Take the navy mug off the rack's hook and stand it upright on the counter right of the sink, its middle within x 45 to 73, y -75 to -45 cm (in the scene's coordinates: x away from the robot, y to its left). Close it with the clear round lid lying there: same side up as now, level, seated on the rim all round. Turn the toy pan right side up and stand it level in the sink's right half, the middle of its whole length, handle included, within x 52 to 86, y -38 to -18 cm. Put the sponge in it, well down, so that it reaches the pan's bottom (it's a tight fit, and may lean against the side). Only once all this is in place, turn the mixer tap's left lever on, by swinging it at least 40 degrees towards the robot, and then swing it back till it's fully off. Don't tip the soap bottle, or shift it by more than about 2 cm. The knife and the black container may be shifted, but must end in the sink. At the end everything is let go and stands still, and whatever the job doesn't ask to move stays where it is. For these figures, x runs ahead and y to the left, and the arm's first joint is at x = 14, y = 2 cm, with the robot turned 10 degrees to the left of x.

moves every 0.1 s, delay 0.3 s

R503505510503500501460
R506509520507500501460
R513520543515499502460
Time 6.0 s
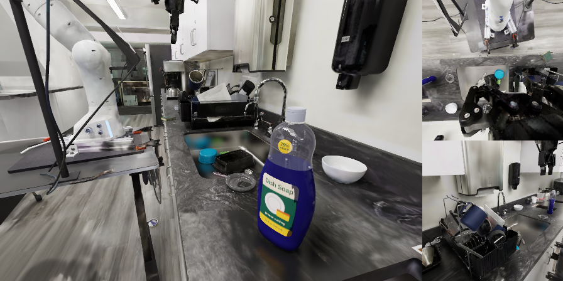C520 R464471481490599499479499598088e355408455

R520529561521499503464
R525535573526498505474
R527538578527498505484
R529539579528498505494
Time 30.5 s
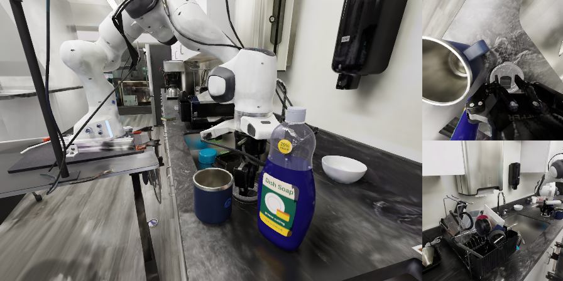C520 R527574364499600499552501586049e455452442

R476438496502500500507
R455466481502500500507
R440484469502500501507
R435494464502499500507
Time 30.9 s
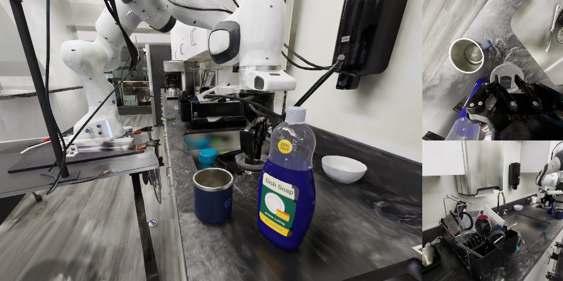C520 R528550362500600499551501586049e450442443

R438496464501498499507
R456500477501498498508
R473504490500497498508
R489505501500497497507
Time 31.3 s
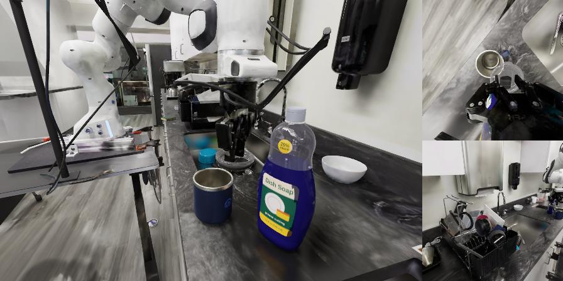C520 R513547351498600500553501585049e446437440

R499504506500497497507
R502502507500498497507
R502501504500498497507
R501499502500498497507
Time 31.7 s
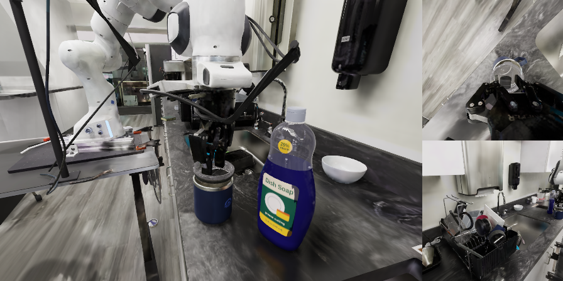C520 R504550345498600500553501585049e444436437

R501497501499498497508
R501496501499498497507
R501496501500498497507
R501496501500498497507
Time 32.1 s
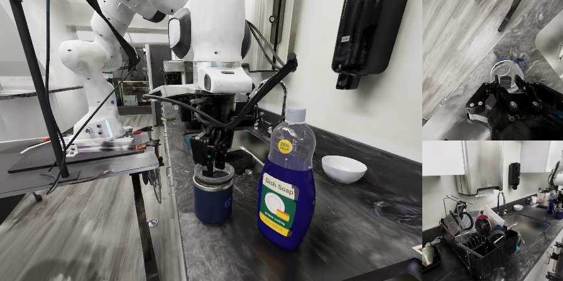C520 R504552346498600500553501585049e444437437

R501496501500498497508
R501496502500499497507
R500496503500500497507
R500496503501500498508
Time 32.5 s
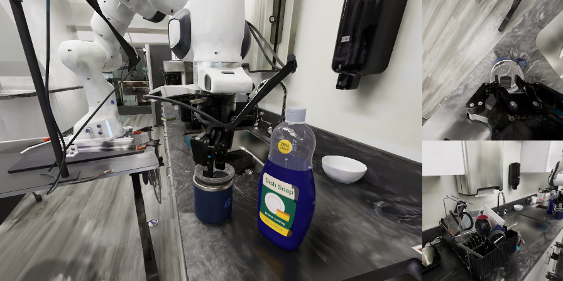C520 R504552346498600500552501585049e444437437

R500496504501500499507
R500496503500500499507
R500497503500500500507
R500499502500500500507
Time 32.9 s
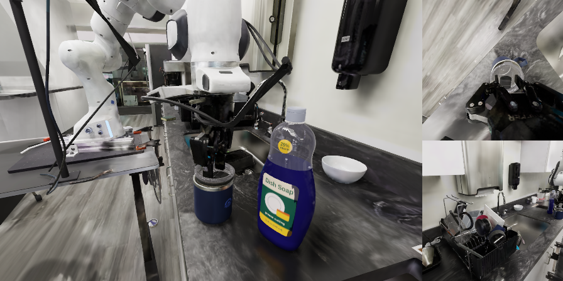C520 R504551346500600500551500586049e444436437

R500500500500500500507
R499501499500500501507
R499501498500500501507
R499501498500500501507
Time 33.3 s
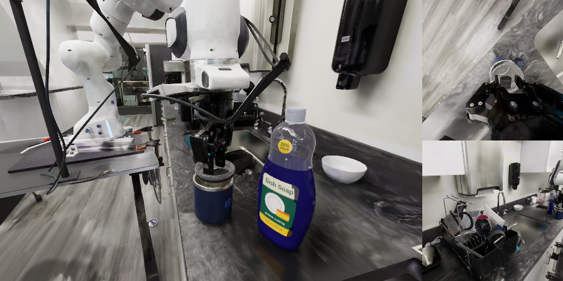C520 R504550347501600500551499586049e443435437

R500501498500500501507
R500501499500500501507
R500501499500500501507
R500501499500500501507
R499503499500500501507
R498506500500500502507
R498509500500500502507
R498512501500500502507
R499513500500500501507
R500513499500500500507
R501513499499501500507
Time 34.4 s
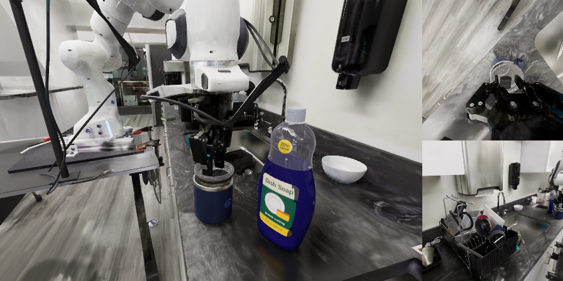C520 R504551347500600500551500586049e443435437

R503513498499500499507
R503511498499500499507
R504508498499500499507
R504505498500500498507
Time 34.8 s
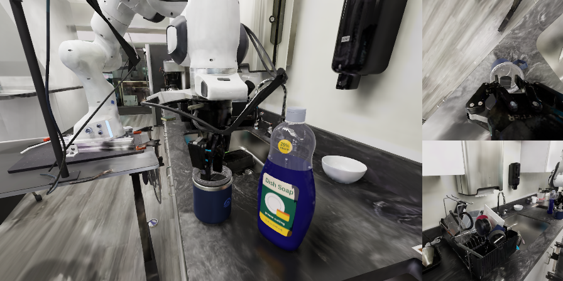C520 R503554348498600501551500586049e444437437

R504505498500500498507
R504505498500500498507
R504505498500500498507
R503505498500500499507
R503505498500501499507
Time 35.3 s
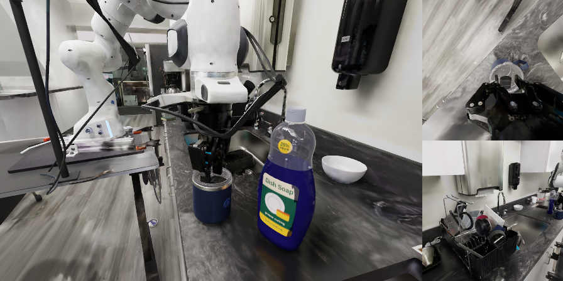C520 R503555348498600500551500586049e445437437

R502505499500500499507
R502505499500500499507
R502505499500500500507
R502505500500500500507
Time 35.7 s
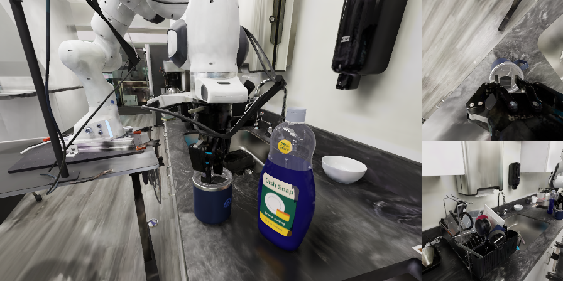C520 R503555347499600500551500586049e445437437

R502505500500500500486
R502505500500500500486
R501505500500500500486
R500505500500500500491
R498506500
R498506500
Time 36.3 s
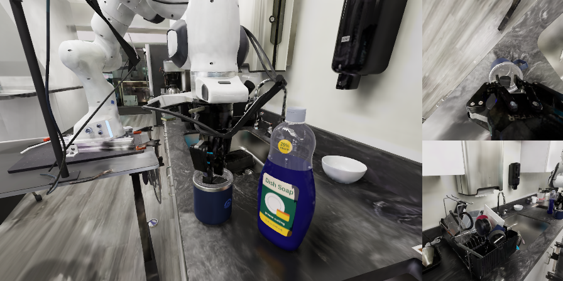C520 R504555347500600500551500586040e445437437

R498506500
R498506500
R498506500
R498506500
R498506500
R498506500
R498506500
R498494500
R498482500
R498464502
R498447504
R498450523501498501468
R497459543502495501468
R498478569503492501471
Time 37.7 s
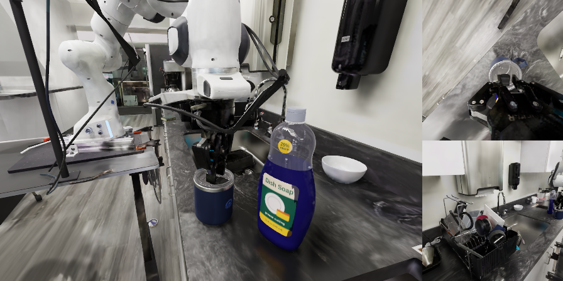C520 R505553346501600499551500586035e444436437

R496492588504490501481
R496500597504488501490
R496502599503487500500
R495501598503487499500
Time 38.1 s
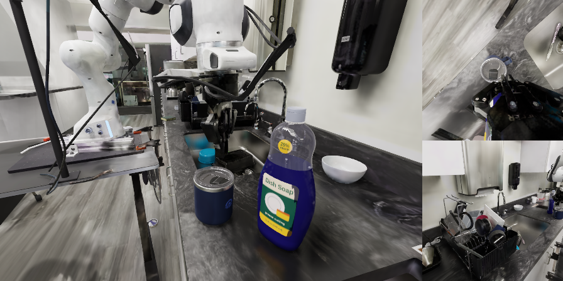C520 R509543356504600501546497589009e440429442

R495500596503487498500
R494499595503487498497
R494499593503487497514
R495499592502487497500
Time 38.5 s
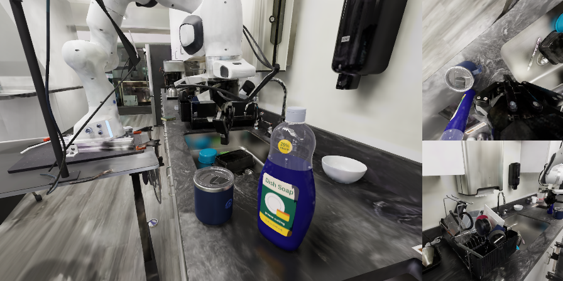C520 R513547385504600506534493594003e436422452

R495500591502487497500
R496500591503487498492
R498501591503487498486
R499501590503488497488
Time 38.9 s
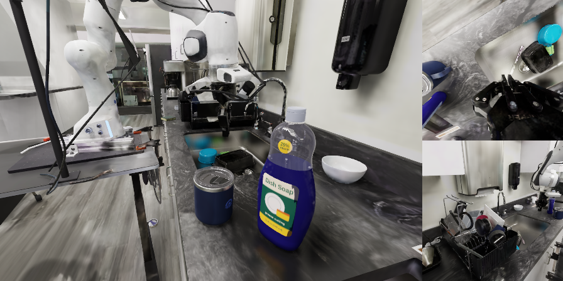C520 R516549413507599510520489597015e430416459

R501502590504489497500
R501503589504489497500
R502503588504489497500
R503505586504489497500
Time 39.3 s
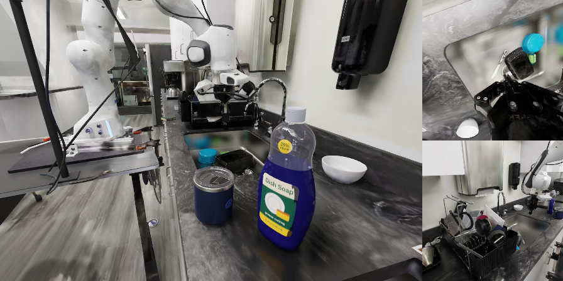C520 R519552441507599514505486599003e428414465

R504507584503489497497
R505518575502490499514
R507530567502491500500
R511547554501493502500
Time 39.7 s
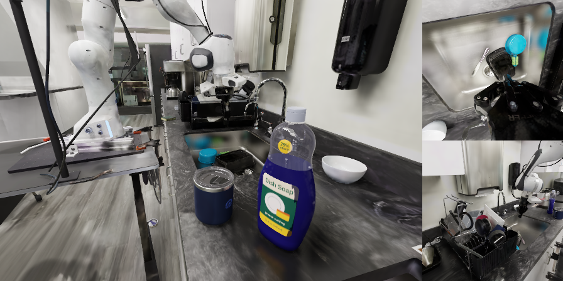C520 R522554469509598519492481598003e428415471

R516561544500494504492
R520575534499496506486
R523584528498497507488
R524584524498498507500
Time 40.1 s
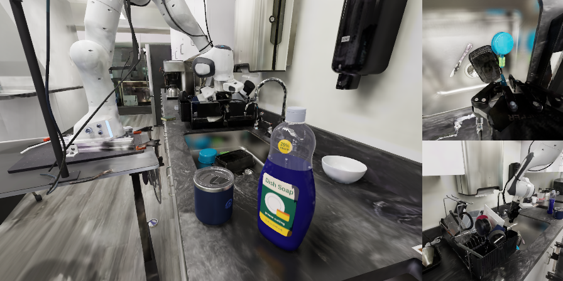C520 R522562491507597522483479596016e433419477

R524581523498499506500
R521562519499500505500
R518545515499500503500
R514523509
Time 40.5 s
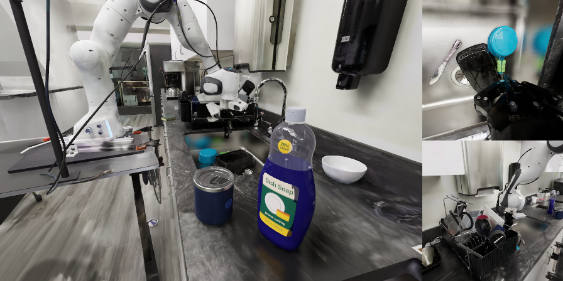C520 R526584499499598521480479596003e447434482

R511508506
R507499504
R504496503
R501496502
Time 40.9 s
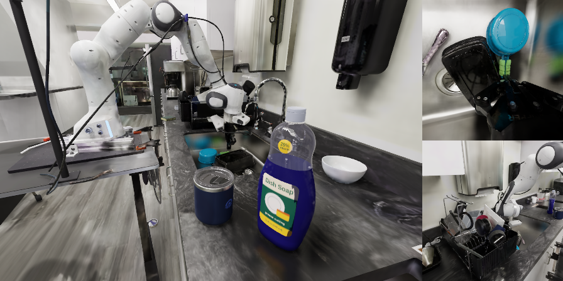C520 R529599503496598521480479596003e455448485

R500497502
R499497501
R498498500
R498498498
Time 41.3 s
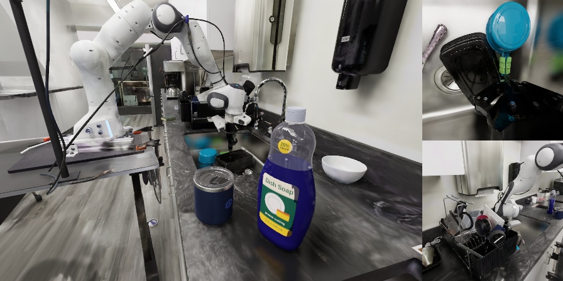C520 R531599503497598521480479596003e456449485

R498499497
R499499497
R499499498
hold
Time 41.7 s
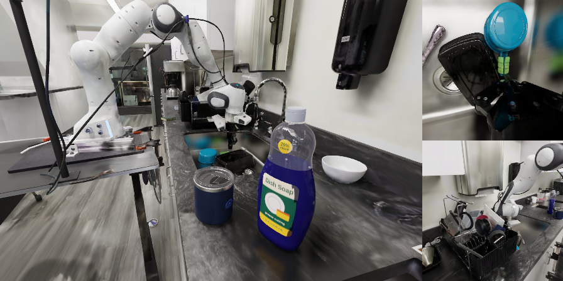C520 R531599504496598521481479596003e456449485

hold
hold
hold
hold
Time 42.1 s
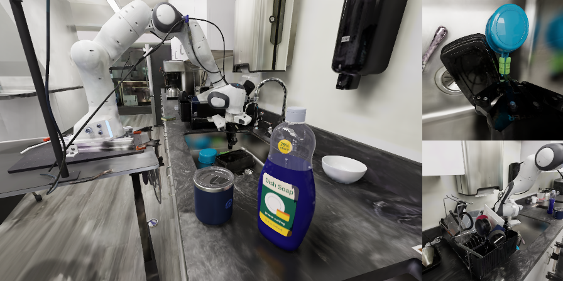C520 R531599503496598520481479596003e456449486

R499506503
R498514506500499500496
R497520508500499500514
R497525509500498500500
R500522507
R504516505500499499492
R506512503500500498540
R506510502500500498540
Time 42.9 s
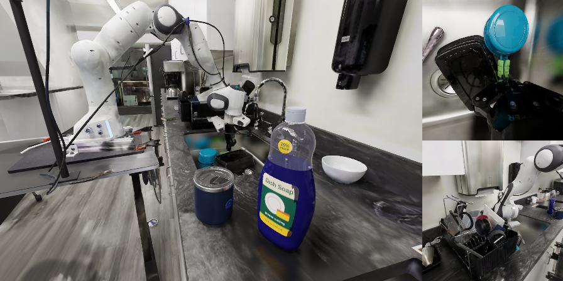C520 R529602505494598520480479596014e456450486

R506510502500500498540
R505511502500500498540
R505512503500500498540
R505512503500500498530
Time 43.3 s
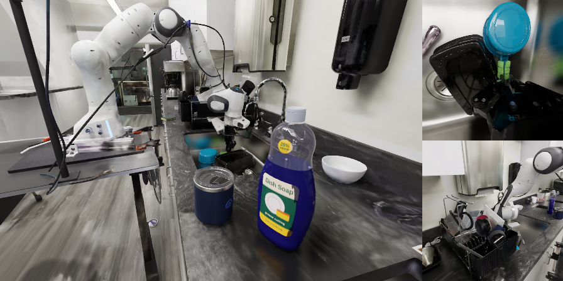C520 R529604506493598520479479596023e457452487

R505513503500500498496
R505514503500500498489
R505518504500500498482
R505522504500501498492
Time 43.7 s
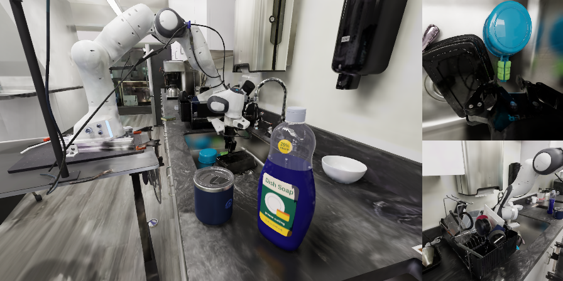C520 R529605506493598520479479596059e457453487

R505525505
R505526505
R506521504501501497500
R507516503501501497500
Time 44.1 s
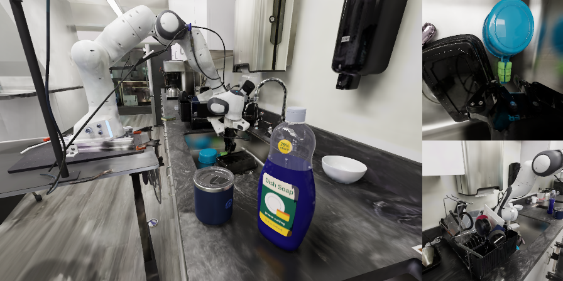C520 R528608506492598520479479596044e458455488

R505514502
R504514502
R504514502501500498460
R504514502501500498460
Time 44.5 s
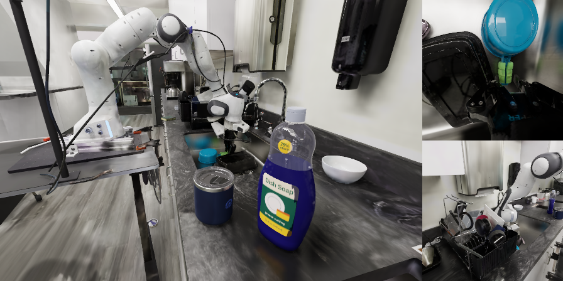C520 R528610507493598520479479596044e459457488

R503514502501500498460
R501514503501500499467
R500514503501500499472
R500514503501500499472
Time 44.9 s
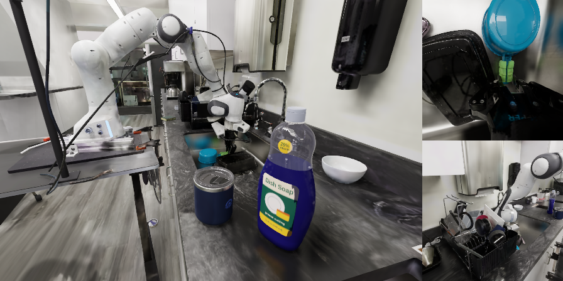C520 R530610507494598519479480596030e459457488

R500514503501500499472
R500514503
R500514503
R500514503
R500514503
R500514503
R500514503
R500514503
R500514503
R500514503
R500514503
R500514503
R500514503
R500514503501500499520
R500514503501500499520
R500514503501500499520
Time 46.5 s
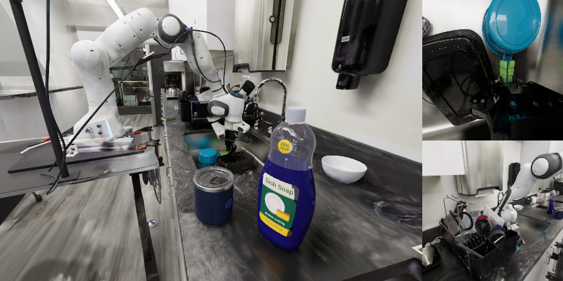C520 R530610507494598519479480596028e459457488

R500514500501500499514
R501514496
R501514495
R501514495
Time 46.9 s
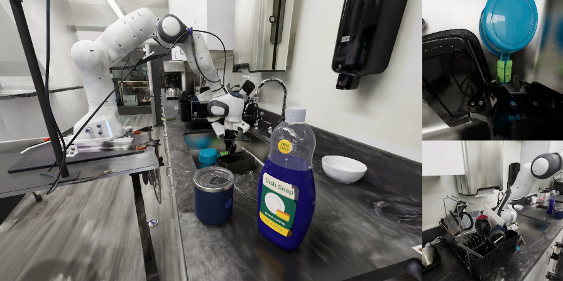C520 R529610509494598520479479595045e459458488

R501513495
R501514495
R501513495
R501513495
R501513495
R501514495
R501514495
R500514495
R500515495
R500515495
R500515495
R500515495
R500515495
R500515495500501499460
R500515495500501499460
R500515495500501499460
R501513496500500499464
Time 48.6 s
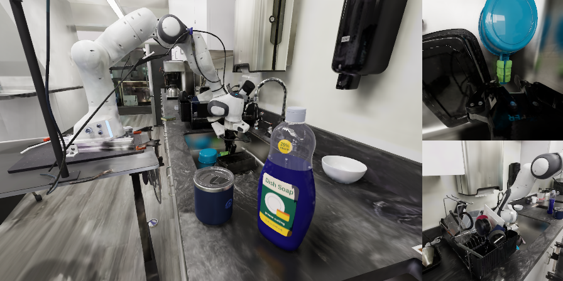C520 R529610509494598520479479595047e459458488

R502507498500500499471
R501505498500500499471
R501505498500500499471
R501505498
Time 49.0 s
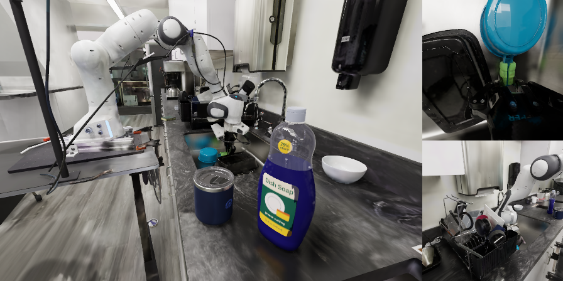C520 R529613508494598520479479596029e459459488

R501505498
R501505498
R501505498
R501505498
R501505498
R501505498
R501505498
R501505498
R501505498
R501505498
R501505498
R502494496
R503483494
R502464488500500498490
R501445482501500497490
R494427472501499494490
R484416464502498491490
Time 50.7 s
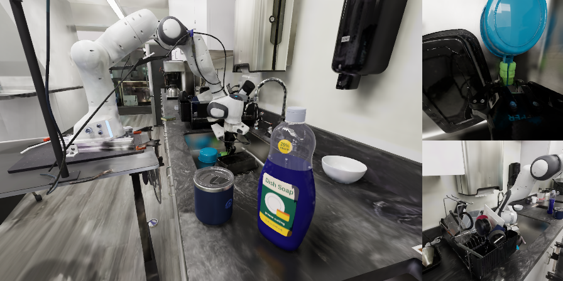C520 R529612507494598520480479596029e459458487

R477415453503497489490
R472418447504497488490
R475435435505498488490
R481450427505498487490
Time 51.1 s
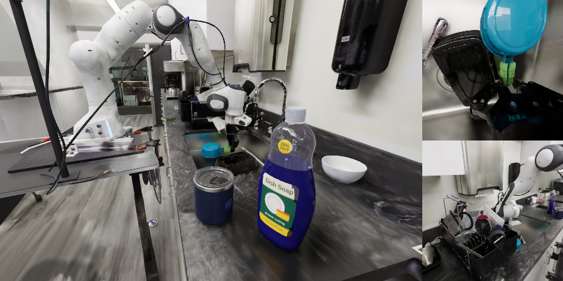C520 R533598499502598520478481596029e456448482

R489467419504498487490
R495478415504498487490
R500484414503498487490
R505486416503498487490
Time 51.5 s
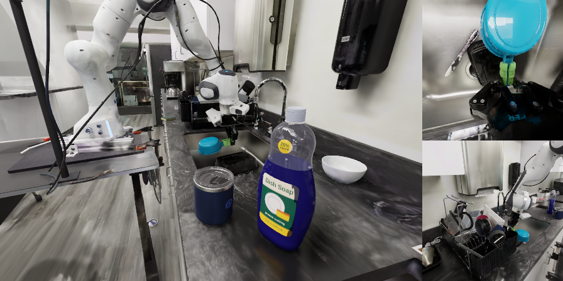C520 R530582479514596524475480595029e448433468

R507487416503498486490
R511489417504498485490
R511494424504498486490
R510499431505497487490
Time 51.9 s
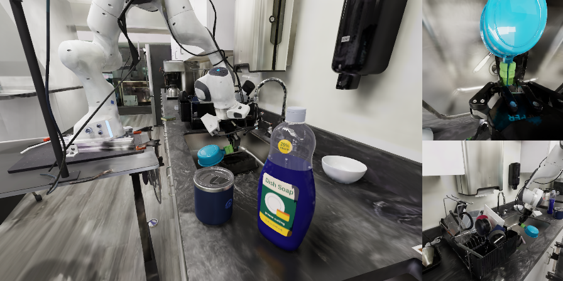C520 R530579450525593527472481594029e445432449

R508501452504497490490
R508500470504498492490
R509498490503498494490
R509494503502498496490
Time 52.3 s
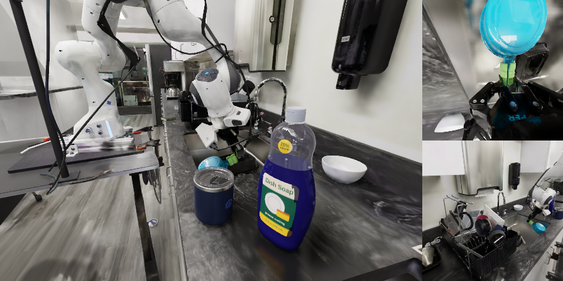C520 R531579423536589528469483594029e440434434

R508492509502498497490
R506491509502498497490
R504492507501498498490
R503492505
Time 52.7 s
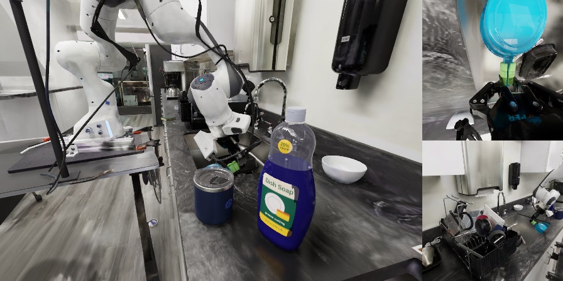C520 R532581416539587530468483593029e439438427

R502493504
R501494503
R499495502
R498496501
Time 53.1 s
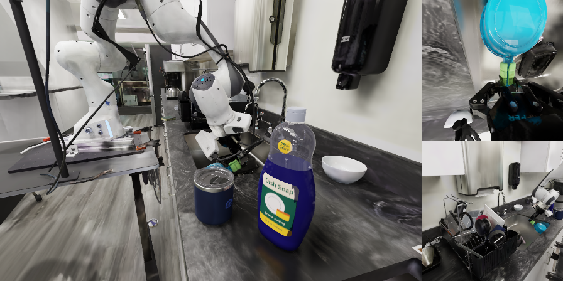C520 R533580418540586531467482593029e439438428

R497497500
R496498500
R496500500
R496501500
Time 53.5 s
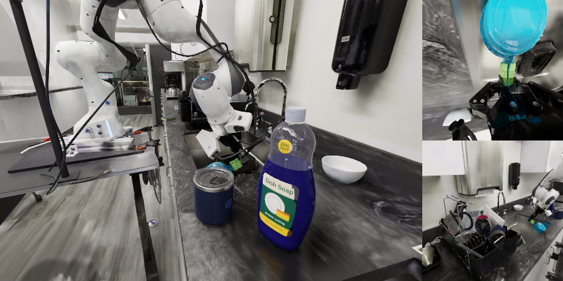C520 R534579418541586532466482592029e439437428

R496501501
R498500501
hold
hold
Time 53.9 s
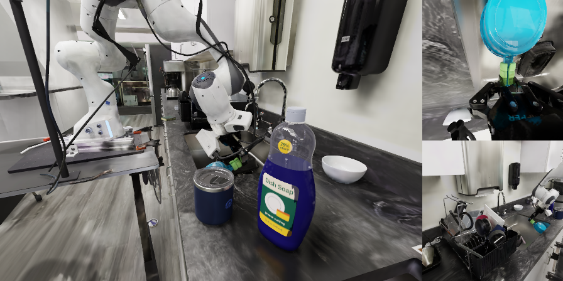C520 R534579418541586531466482592029e439437428

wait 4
R495498498
R490496497
R484491495499499501490
R481486495
R480477494497497501490
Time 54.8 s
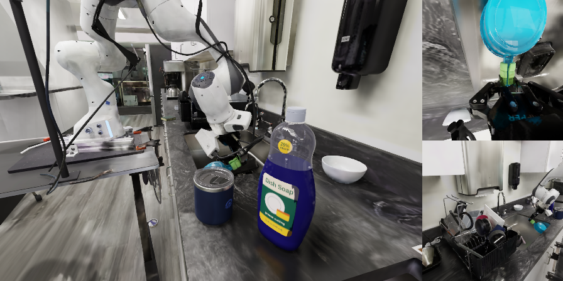C520 R533579418540586531466482592029e439436429

R479471495496495502490
R476466495494494504490
R471464495493493507490
R464464493490493510490
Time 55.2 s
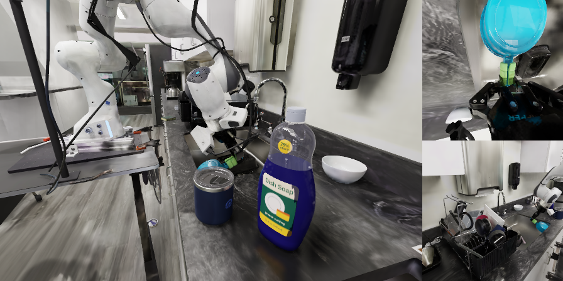C520 R529575417539587530466483593029e436432431

R458465492488493512490
R453467491487494514490
R450469491486495514490
R446473490486496514490
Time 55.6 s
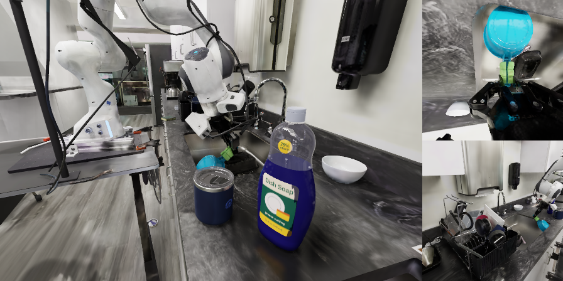C520 R522565415533591526461488591029e431423437

R443478489485497514490
R441483489484499515490
R440487488483500516490
R441493489484501512490
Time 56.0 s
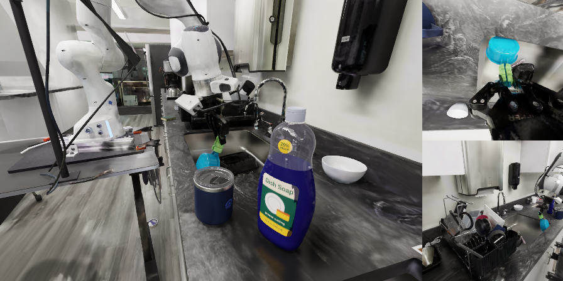C520 R510555411520597515457495590029e423415446

R442498489485502509490
R444505489488503504490
R446511488489503500490
R456513491492503499490
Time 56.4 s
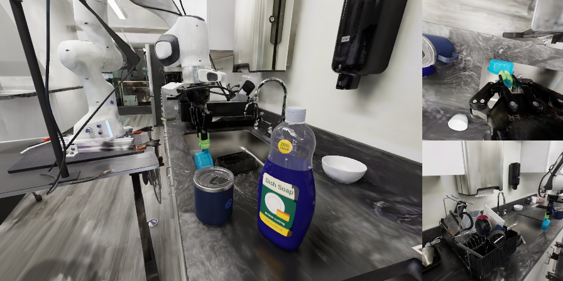C520 R494551407506600499458504591029e415409452

R466513494494502499490
R493510501496500499490
R516507506497499499490
R546507512497498500490
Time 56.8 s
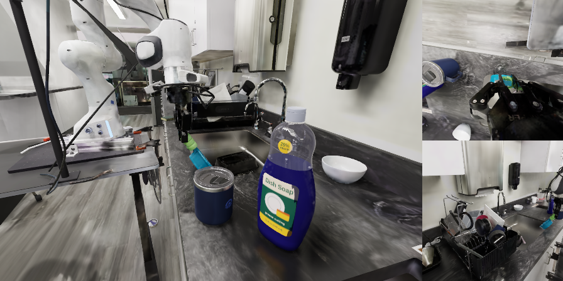C520 R479553403504599489463511592028e408406453

R571507516497498500490
R590509517497498500490
R598513516
R601517516
